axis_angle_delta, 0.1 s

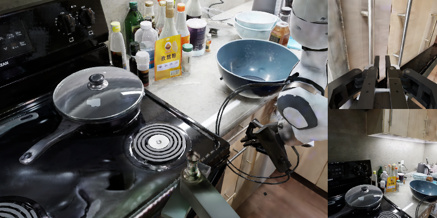R 490 -96 -67, 68 10 -73, -72 -12 -69, 12. Camera 82 571 667, 61 -48 -63, -62 -79 0

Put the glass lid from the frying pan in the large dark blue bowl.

position: -3.9 1.8 7.3; rotation: -0.29 0.34 0.89 12.2; gripper: 4.0
